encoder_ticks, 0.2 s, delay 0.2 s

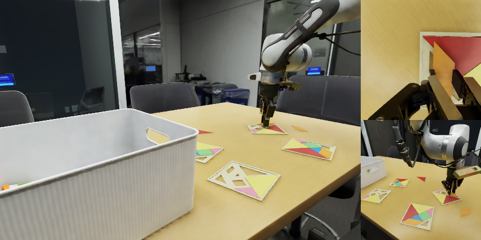R joints -47 35 33 -104 -26 135 -58, 636 -191 27, 5 -2 -100, -84 54 -5, 28. Camera 26 535 273, 86 -45 -26, -47 -88 -2
1517,2450,2426,870,1750,3589,1385,28

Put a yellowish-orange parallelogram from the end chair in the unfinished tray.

1533,2470,2406,890,1727,3604,1398,0
